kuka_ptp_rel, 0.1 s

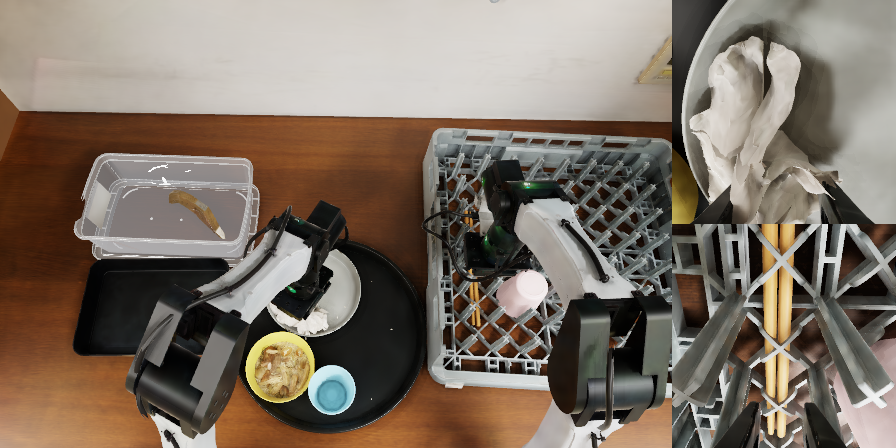R joints 4 113 86 -66 1 6, 356 -223 84, -4 -1 -100, -4 -100 1, 22. L joints -26 112 76 -59 -1 -85, 296 104 49, -8 4 -100, 84 -53 -9, 35. Camera 35 39 913, 44 1 -90, 2 -100 0

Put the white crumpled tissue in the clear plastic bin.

R: PTP_REL {A1 0.04, A2 -0.10, A3 2.31, A4 -2.59, A5 0.11, A6 0.03}
R: GRIP(22.3)
L: PTP_REL {A1 0.19, A2 -0.23, A3 0.44, A4 -0.43, A5 0.17, A6 0.18}
L: GRIP(5.8)
